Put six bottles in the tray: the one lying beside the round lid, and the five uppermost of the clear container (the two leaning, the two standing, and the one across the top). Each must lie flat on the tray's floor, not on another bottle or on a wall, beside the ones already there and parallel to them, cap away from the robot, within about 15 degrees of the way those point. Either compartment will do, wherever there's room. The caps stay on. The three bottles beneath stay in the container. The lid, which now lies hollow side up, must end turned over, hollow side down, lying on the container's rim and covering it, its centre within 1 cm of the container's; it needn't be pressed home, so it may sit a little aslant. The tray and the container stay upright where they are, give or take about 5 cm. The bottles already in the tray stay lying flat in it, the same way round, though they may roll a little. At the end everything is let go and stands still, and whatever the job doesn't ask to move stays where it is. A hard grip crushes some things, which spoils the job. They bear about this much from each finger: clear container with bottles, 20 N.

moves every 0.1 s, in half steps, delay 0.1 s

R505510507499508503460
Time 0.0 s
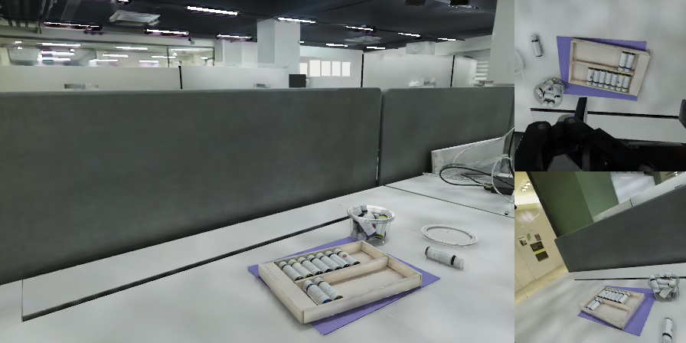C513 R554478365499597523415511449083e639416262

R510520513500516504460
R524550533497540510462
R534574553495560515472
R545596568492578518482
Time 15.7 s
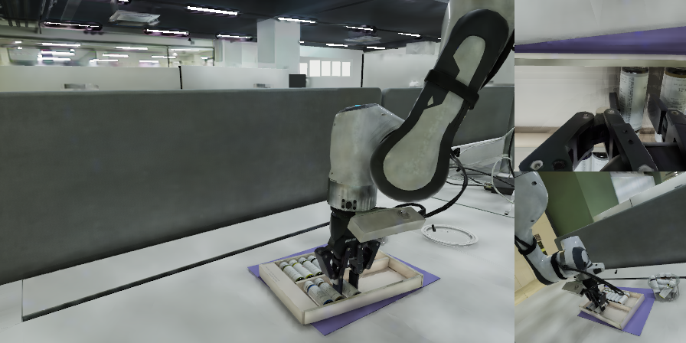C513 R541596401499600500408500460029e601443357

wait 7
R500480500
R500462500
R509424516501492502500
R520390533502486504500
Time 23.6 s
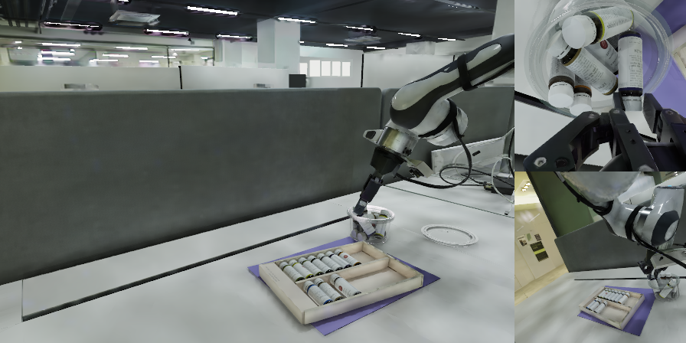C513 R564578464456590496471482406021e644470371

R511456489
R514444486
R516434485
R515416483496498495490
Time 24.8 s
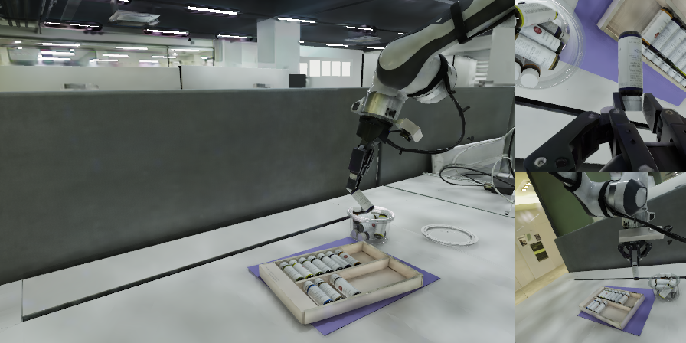C513 R555559449471595490448475418021e636452365

R472540356472556442490e382436466
R474538362476556441490
R474534362478556440490
R479550379483550447490
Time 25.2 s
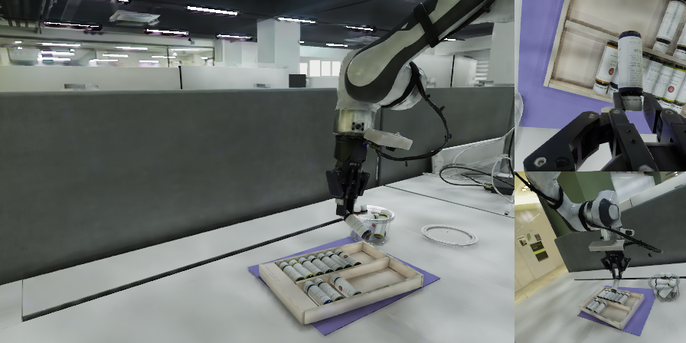C513 R546568429493598481422483440021e620446363

R484568396488544453490
R499568434492530469490
R511562463494518481490
R516542487495508489490
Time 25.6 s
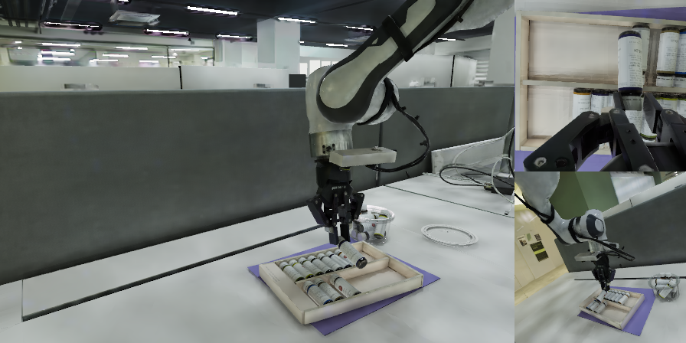C513 R541577414509596475410498457021e608446361

R517524500496504495490
R510510504
R504504505
R502502504
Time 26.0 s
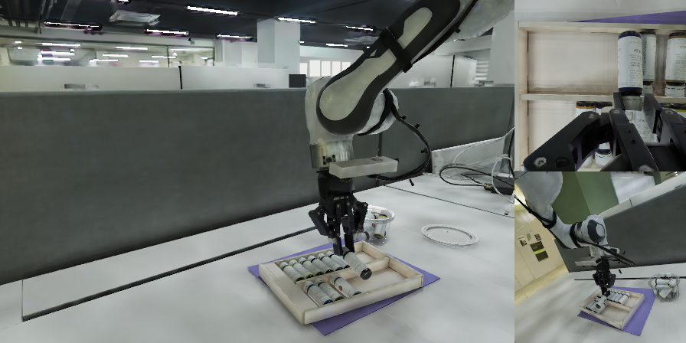C513 R543581413511596474409500459021e607448362

R502502504
hold
hold
hold
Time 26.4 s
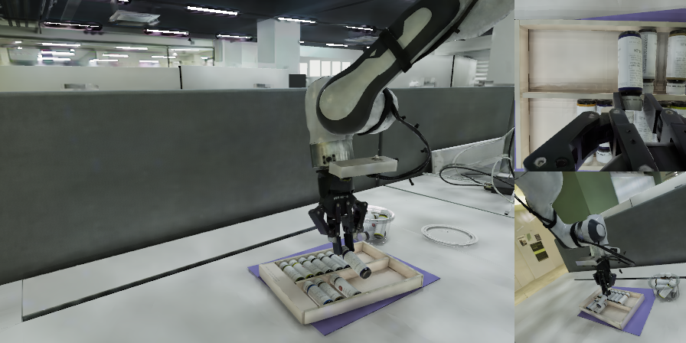C513 R543581414511596474408500460021e607448362

R500502496
R500500496
hold
hold
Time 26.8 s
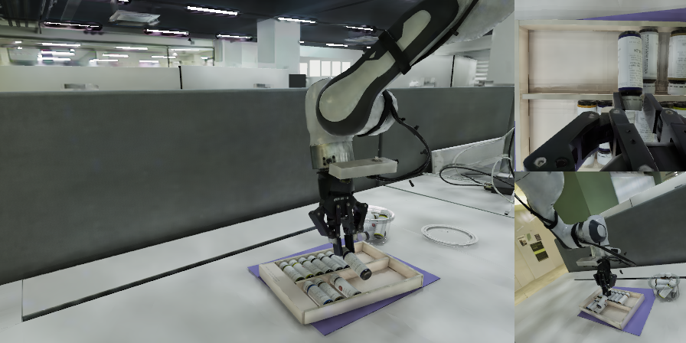C513 R543582414511596473408500460021e607449363

R499496498
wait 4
R498512501
R496526502497500499490
R498536501
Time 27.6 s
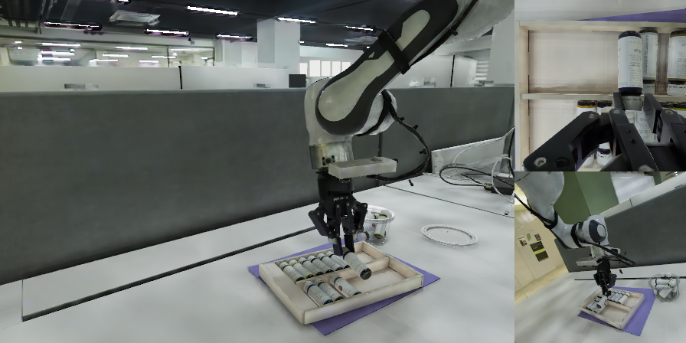C513 R543582413512596473408500460021e606449363

R498540501
R497536499
R499528498
R502520499
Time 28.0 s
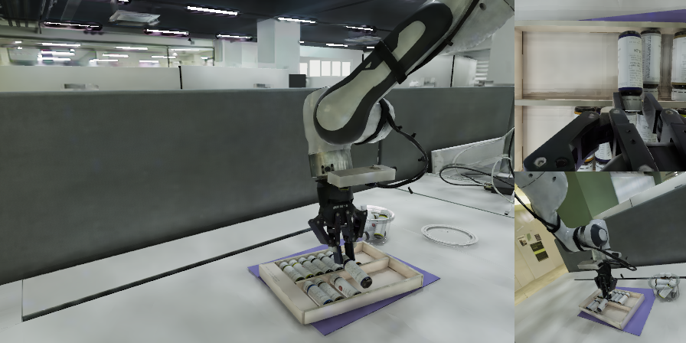C513 R543586412513595471408500460021e605452364

R502514499
R502512499
R503510497502500499490
R503512497499500498490
R503512497495500498490
R503512497492500497490
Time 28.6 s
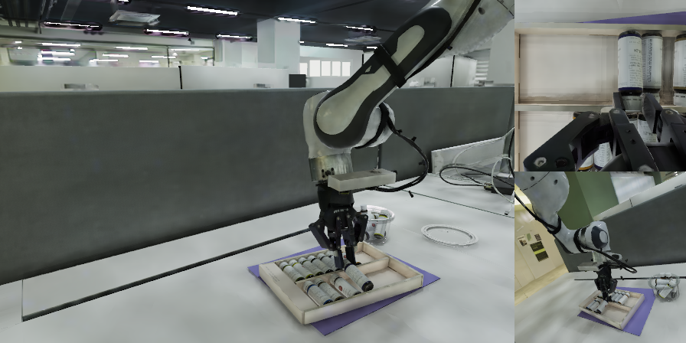C513 R544588411513595470408500460021e605453365

R502512499490500496490
R498510501490500496490
R496510500490498496490
R497510499488498498490
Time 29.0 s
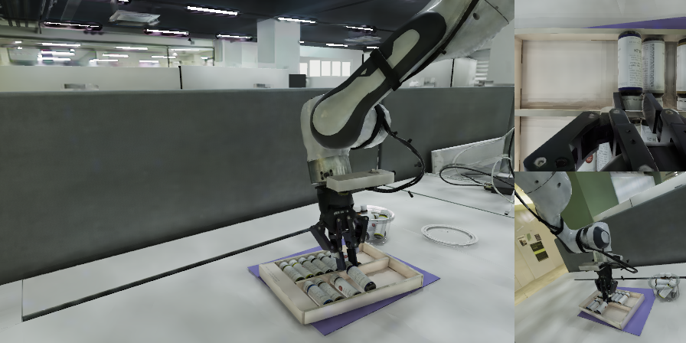C513 R544588411516593466408501460021e604455366

R497510497488498498490
R498508496490500497490
R500508496493500499490
R500506496
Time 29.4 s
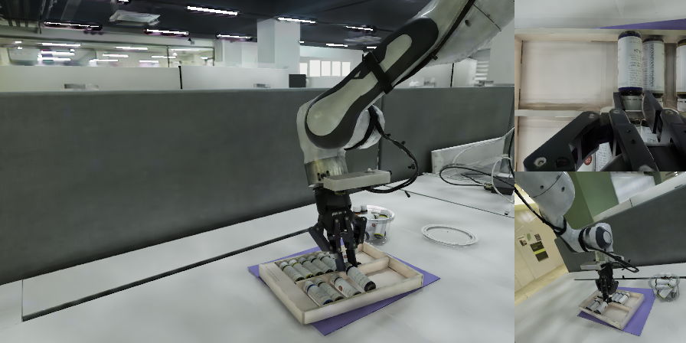C513 R544589411517591463408501460021e603458366

R500506496
R500506496
R500504496
R500504496
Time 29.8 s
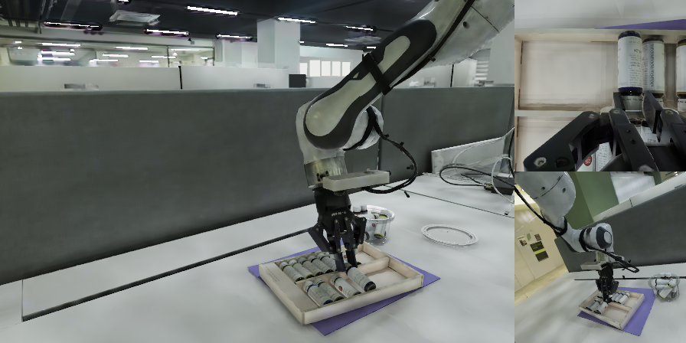C513 R544589411518591462408501460021e603459367

R500504496
R500504496
R500504496
R500504496
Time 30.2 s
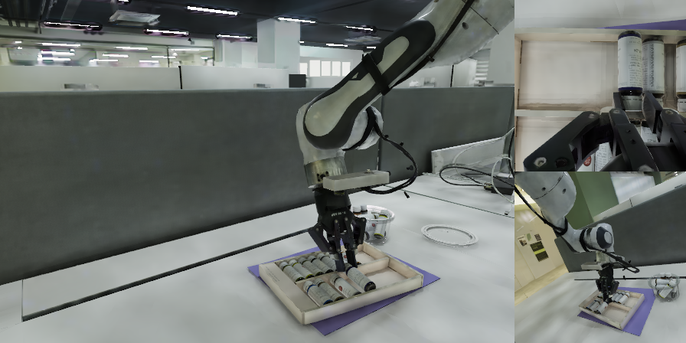C513 R544589410517591461409500460021e603459367

R501504497
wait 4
R502500499500500500514
R500500500500500500509
R500500500500500500509
hold
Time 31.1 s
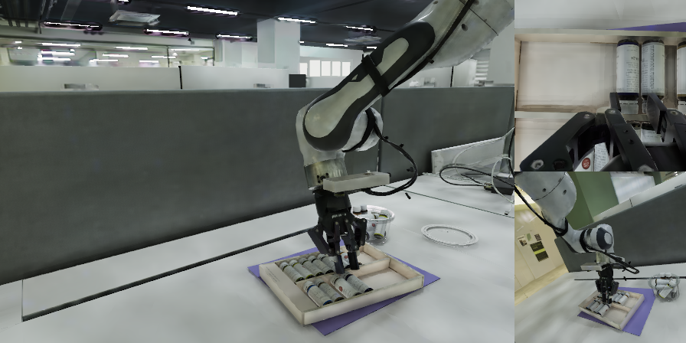C513 R544590409518590460409500460028e603459367

R499494507
R497492510
R497492510
R499492509
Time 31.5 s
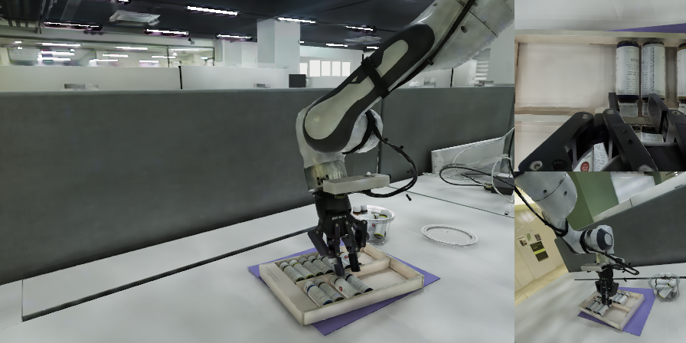C513 R544591409518590460409500460030e603460367

R500494506
R499494503
R501496502
R500482500
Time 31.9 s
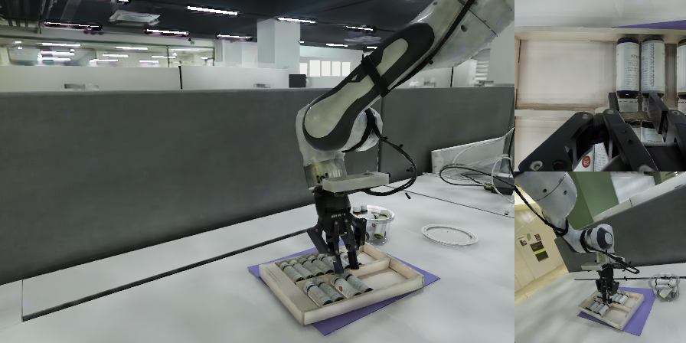C513 R544590410517590461408500460030e603460367

R502470499
R512440513504508494500
R521414526508516488500
R543414554515536474500
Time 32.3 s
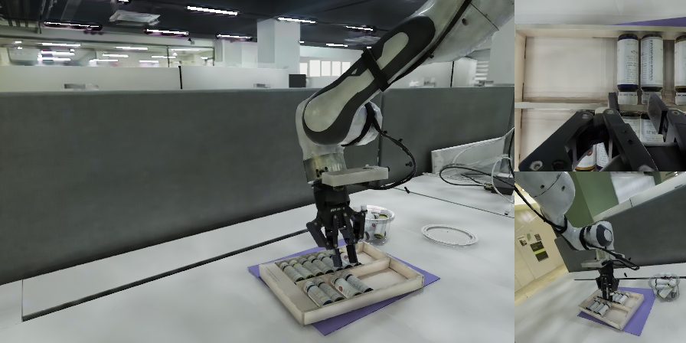C513 R544586412517591462408501460030e603457366

R561422581524552464500
R571448601531562459500
R572472609535566458500
R571488611537568457500
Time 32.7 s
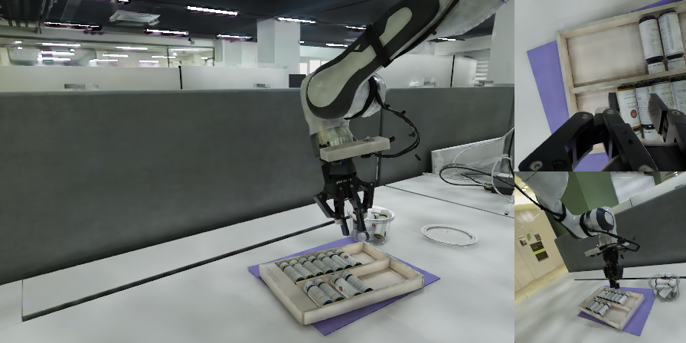C513 R552574425522593469403518483030e602452363

R571496616540570456500
R570500620544570459500
R569506623544570460500
R570510625545570462500
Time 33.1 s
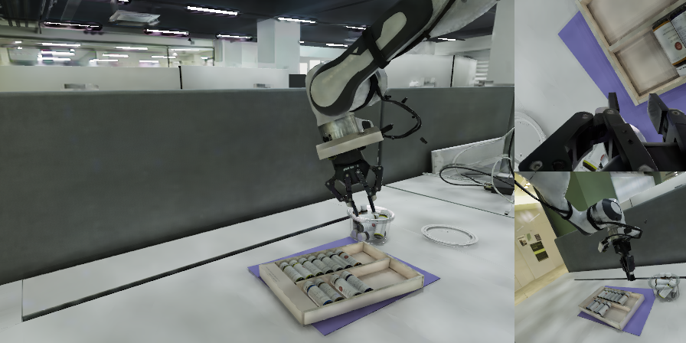C513 R563570442531593480409535521030e599454363

R570512625546570464500
R566516620546566469500
R561516613544562471500
R549520588536550477500e471600520
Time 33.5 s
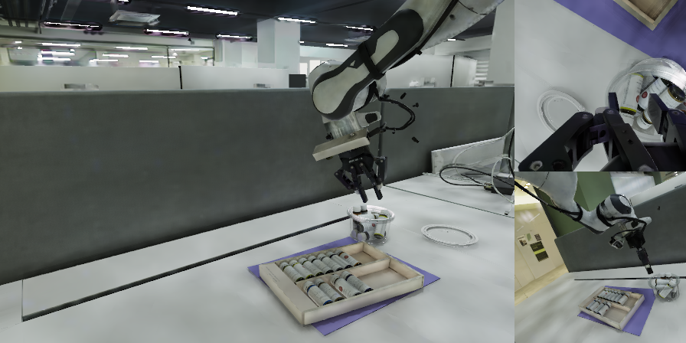C513 R573567460539592489427538557030e596462366

R538520567527538481500
R520524539516524487500
R507524517508516493500
R502524506502512495500
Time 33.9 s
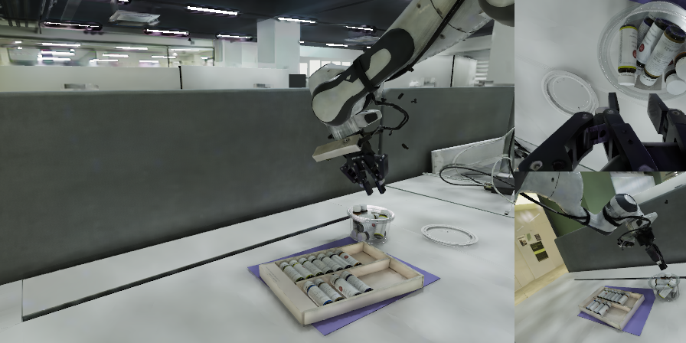C513 R578567470545589496440534573030e594469367

R504524498500510496500
R507524497499510498500
R507526495499508498500
R507522497499506498500
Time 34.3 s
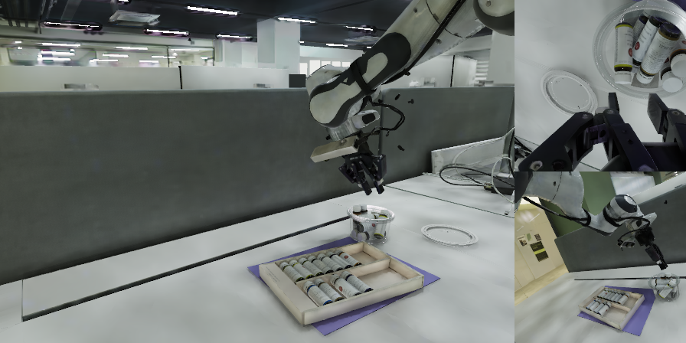C513 R578567470546589496442533574030e593471367

R506516498
R502508499
hold
R500496500
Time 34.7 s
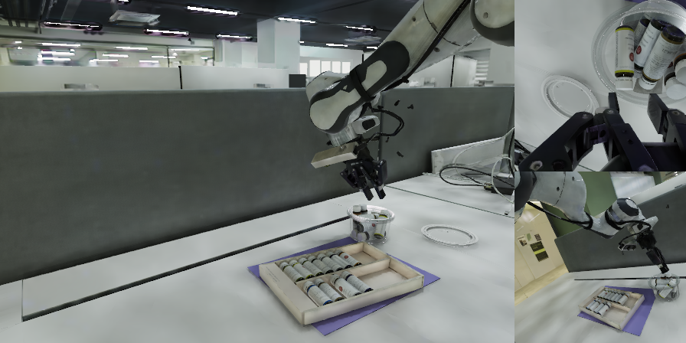C513 R579571470546588494444534576030e593474368

R500494500
R499496498
hold
hold
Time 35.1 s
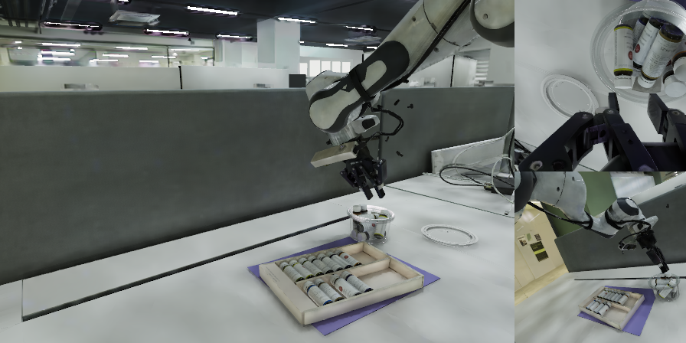C513 R579570470546589495444534576030e593474368

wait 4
R509512496
R517524495498502501500
R524536495
R529544497
R526548500
R521548504
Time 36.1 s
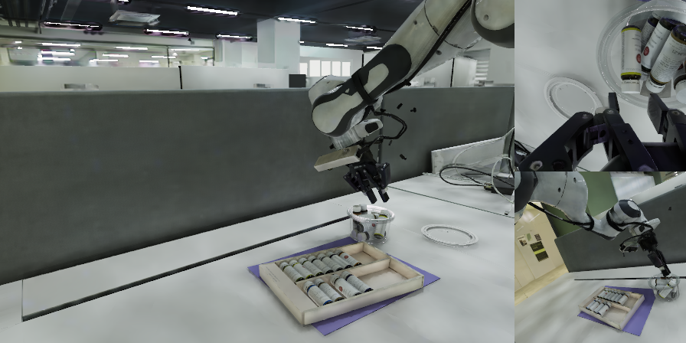C513 R581573469547588492445536576030e593475368

R516542507
R511534506
R509528507
R510524509
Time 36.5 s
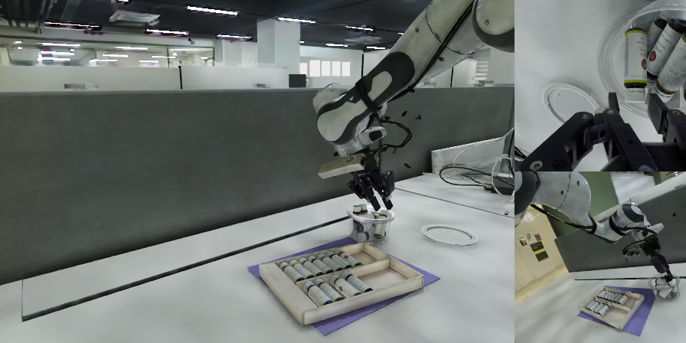C513 R583578468546588492445536575030e594476369

R510522509
R510520509
R510520509
R509518507
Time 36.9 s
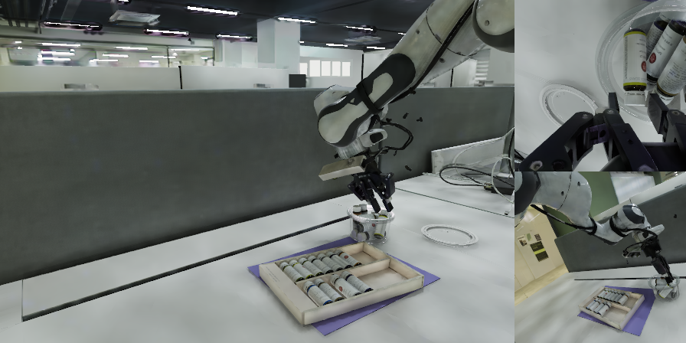C513 R584579468546588492445536575030e595476369

R509516507
R509516507
R509516507
R509514507
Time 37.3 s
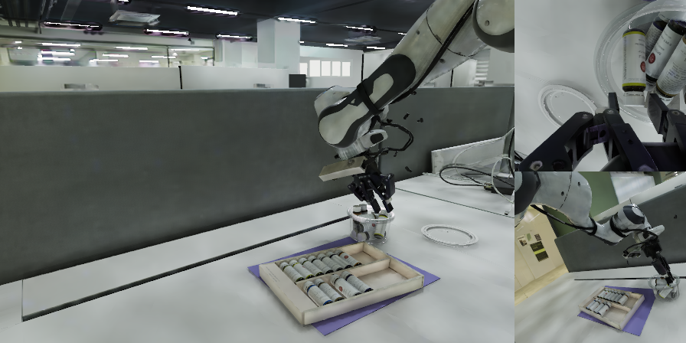C513 R584580468546589492445535576030e595476369

R507508506
R502502506
hold
hold
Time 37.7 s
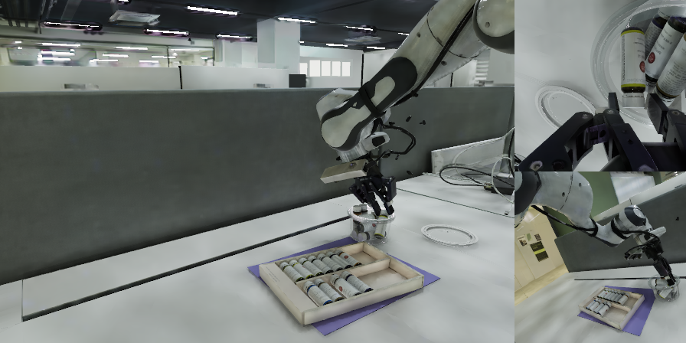C513 R585581469545589493445534576030e595476369

hold
hold
hold
hold
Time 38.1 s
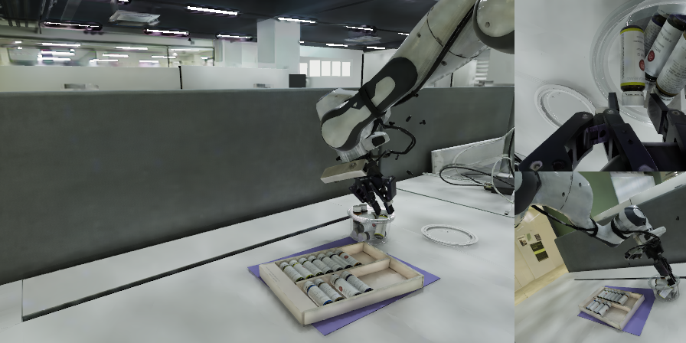C513 R585581469546589494445534576030e595476369

hold
R499500498500500500470
R499500498500500500470
R497500499500500500473
R497500499500500500479
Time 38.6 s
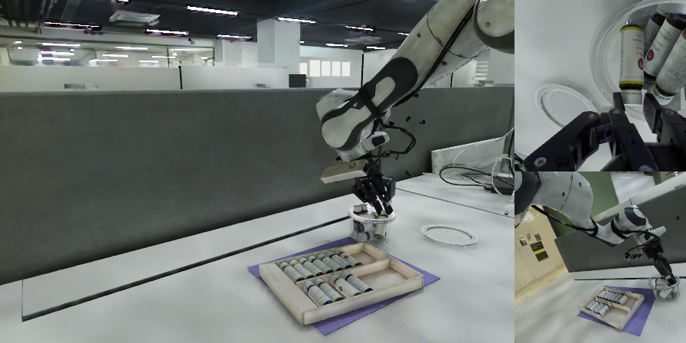C513 R585581469546589494445534576021e595476369

R497500499500500500479
R499500498500500500479
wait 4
R498496496
R498492494
R497486493
R495478489
R493464488
R491452484
R489434483
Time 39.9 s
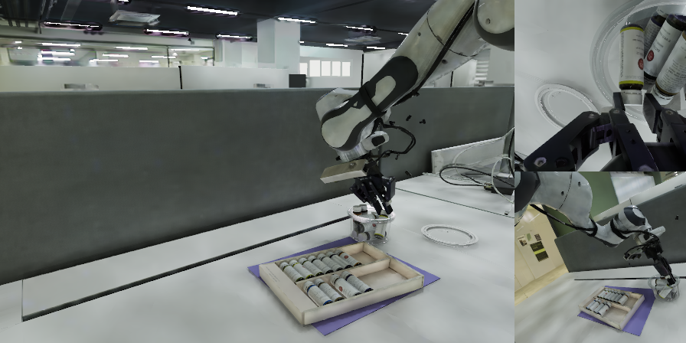C513 R585580469546589494445534576021e595474369

R488420481
R484398481
R479378480
R470376463488490503490
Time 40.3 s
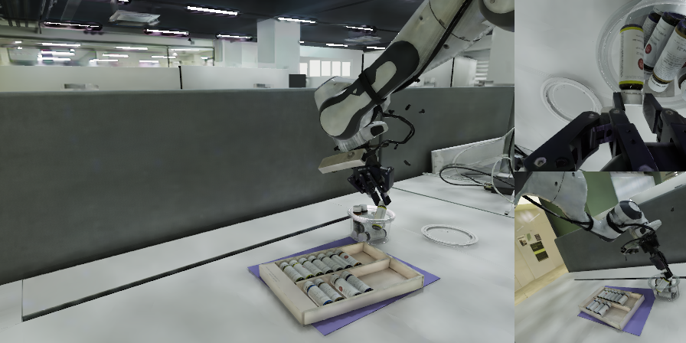C513 R583572469545589496444532576021e595469367

R459380446481480508490
R447416416467460515490
R441448392459444521490
R440482373453432528490
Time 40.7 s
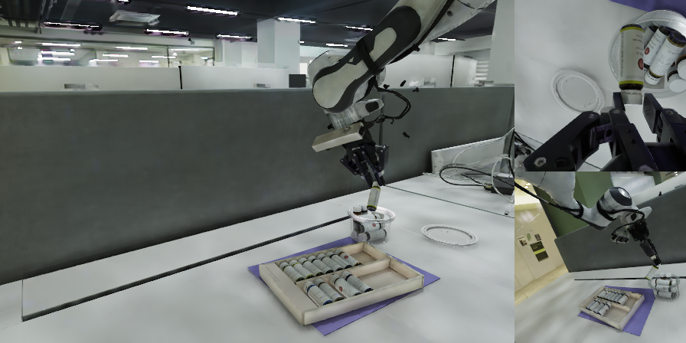C513 R575559464543590495435535568021e595459364

R442504368451428533490
R445514369453424538490
R446516373456422540490
R447516375461422542490
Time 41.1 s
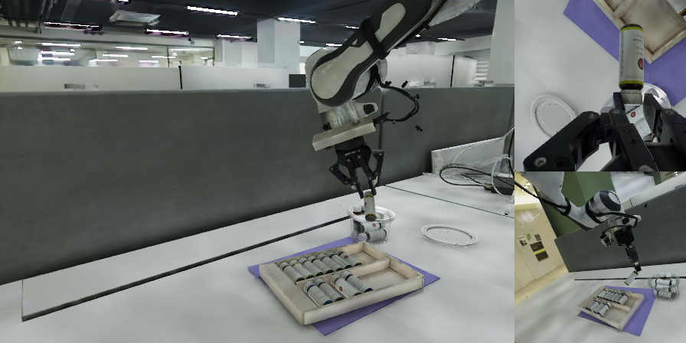C513 R565563447534593487412536532021e598450360

R446514377463422543490
R446516377468422543490
R448518381470420544490e533452474
R457538399475432540490
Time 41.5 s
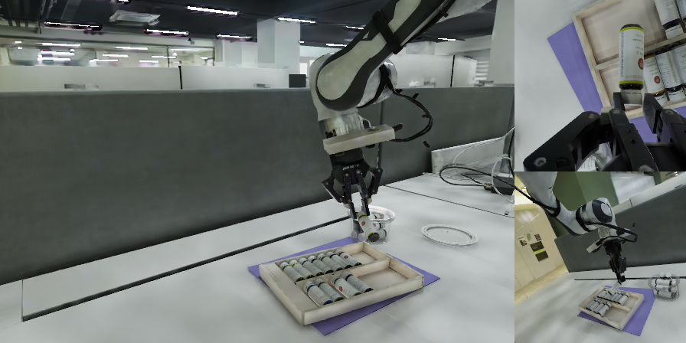C513 R555569429521596481402520491021e602444359

R465558419481442534490
R480556450488462524490
R488550477492478516490
R492528497494490513490
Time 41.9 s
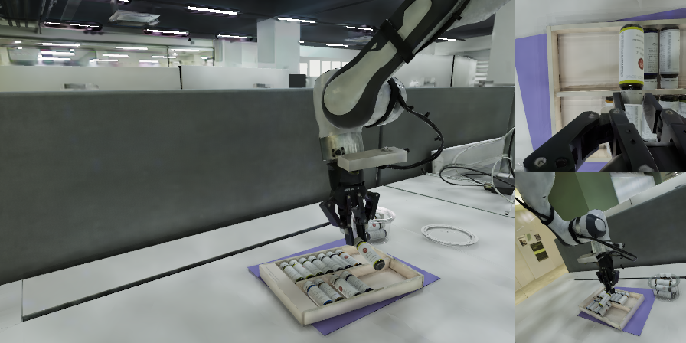C513 R550579416514596477407505464021e604443358

R496508510497494510490
R495494515499496507490
R495488515499496507490
R494486513498496505490
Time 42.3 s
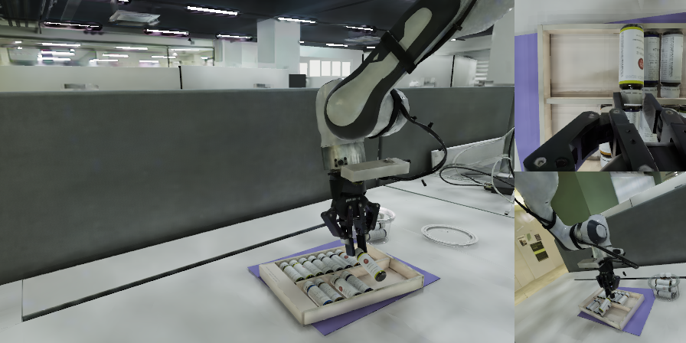C513 R550583415513596476408503462021e604445360

R494486513498498505490
R494488513
R496490510
R496492506
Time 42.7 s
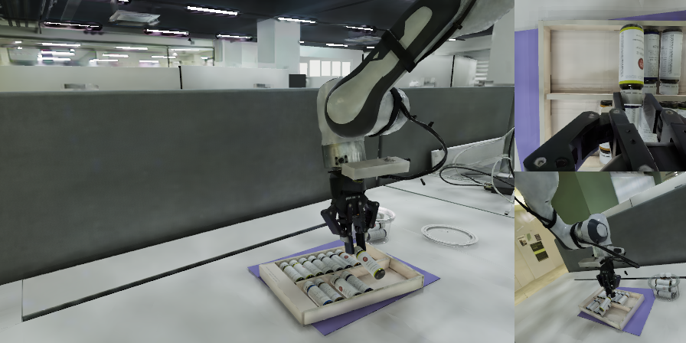C513 R550582416511596476408501461021e605445360

R498496501
hold
R500500496
hold
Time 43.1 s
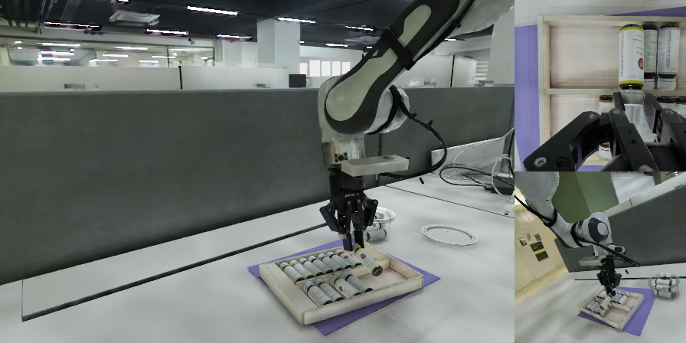C513 R549581417510596476408500461021e605445360

hold
hold
hold
hold
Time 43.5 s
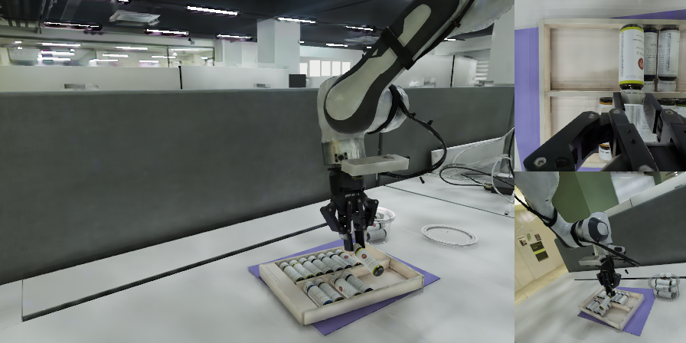C513 R549581416511596475408500461021e605445360

R495516504500498500490
R492530507500496500490
R494538507
R496542506
R500536504
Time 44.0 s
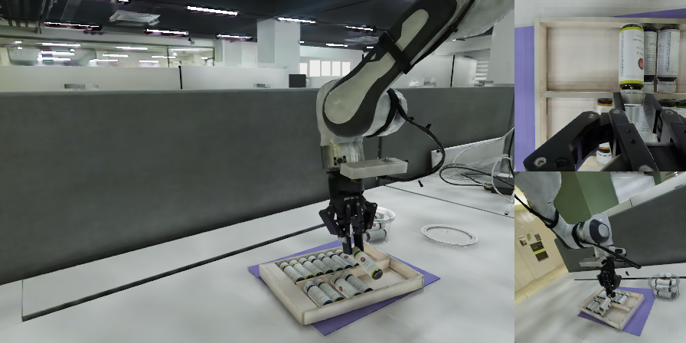C513 R549583416510596474408499460021e605447361

R502530506
R505522507506496498490
R507516506508496499490
R507514506506496498490
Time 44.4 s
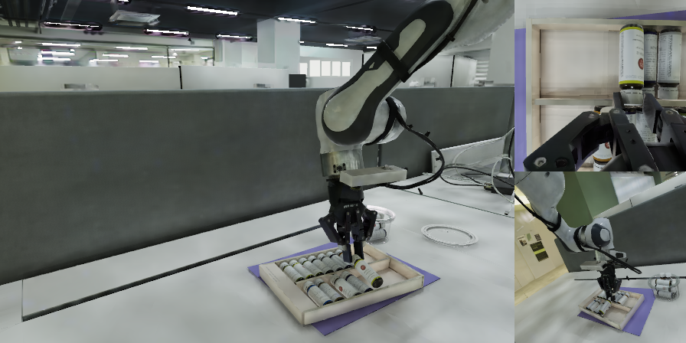C513 R549586414510595472408498461021e604449362

R508514503505496496490
R510516503500496496490
R510516503498496494490
R509516505495496493490
R507514508494496491490
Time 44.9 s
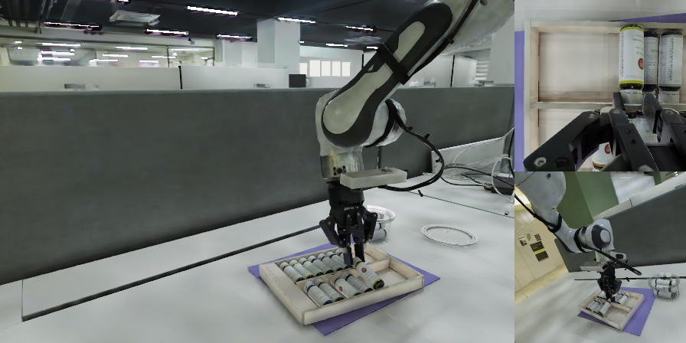C513 R549587414511595470408498460021e604450363

R505514507493496492490
R505514507493496492490
R506514504493498492490
R506514504491498493490
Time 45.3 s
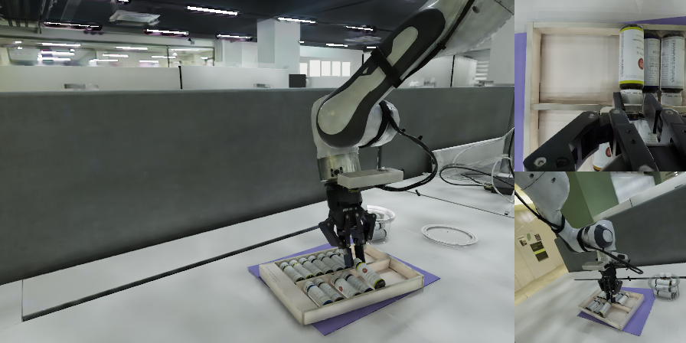C513 R549588414514593467409499460021e603453364

R505512502493498494490
R507510501496498495490
R507508501
R507508501
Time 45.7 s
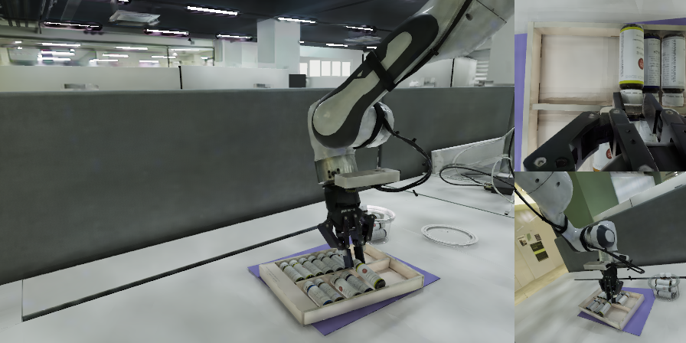C513 R549589414515592464409499459021e602455365

R507506501
R506506500
R504504498
R502504499
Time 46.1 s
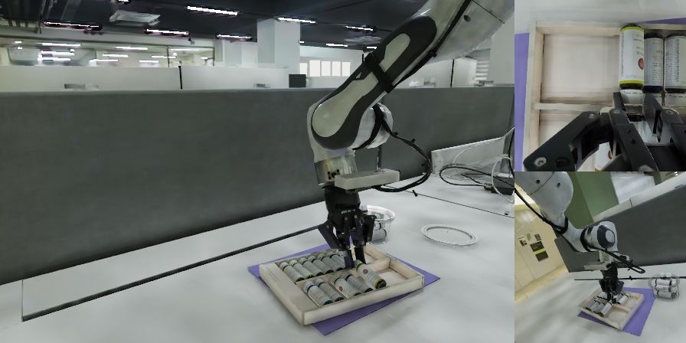C513 R550589414517592464409500459021e602455365

hold
hold
hold
hold
R501500497498500501514
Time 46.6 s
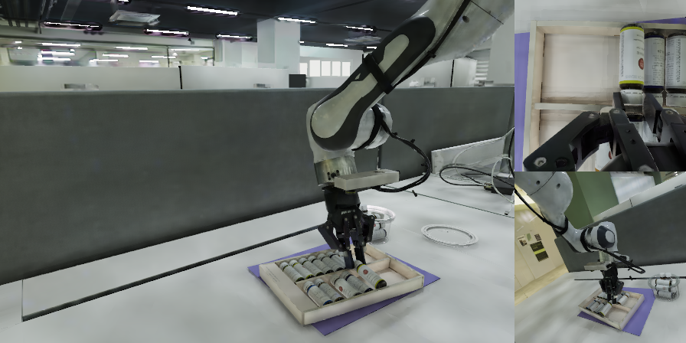C513 R550589414517592464409501459021e601456365

R501500497498500501509
R501500497498500501509
hold
R495498504
